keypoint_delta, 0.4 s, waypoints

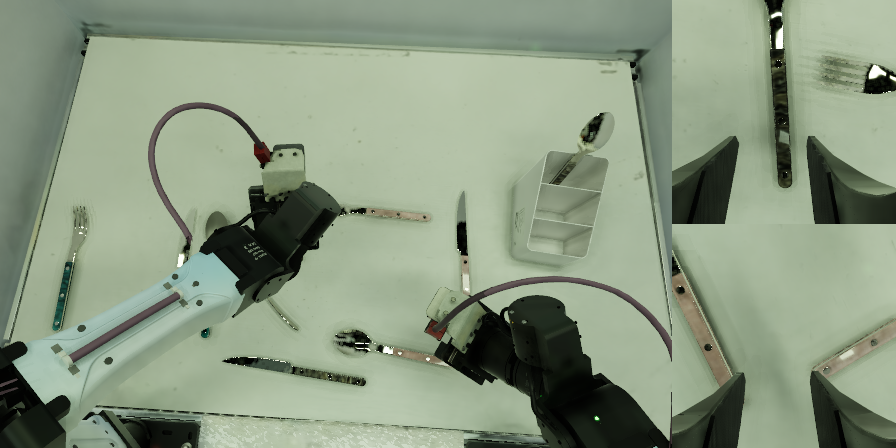R 181 677 22, -47 79 39, 53 -10 84, 41. L -79 675 201, -4 75 66, 100 0 5, 43. Camera 749, -1 96 28, 100 1 0

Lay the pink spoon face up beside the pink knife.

R492490492495503448474511468 L500500500504500501495500500
